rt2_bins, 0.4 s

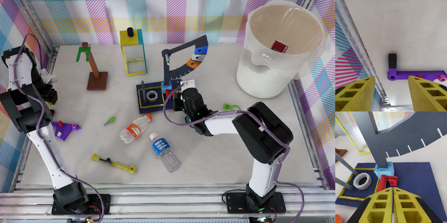R 413 -45 95, 84 33 -43, 29 -94 -16, 0. L 390 500 71, -16 3 -99, -15 -99 -1, 47. Camera -166 -6 948, 50 1 -87, -1 -100 -1

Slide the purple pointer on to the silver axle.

0 128 128 128 128 128 128 255 126 128 115 129 130 129 126
